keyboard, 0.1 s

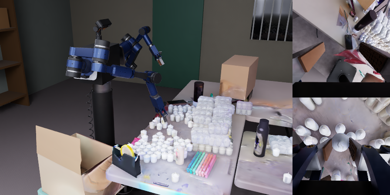R 112 744 1636, 32 93 18, 49 0 -87, 34. L 137 549 2318, 52 83 -19, 16 -31 -94, 75. Camera 847, 0 34 94, 100 0 0

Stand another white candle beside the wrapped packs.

R> d2 r1 s1 x9
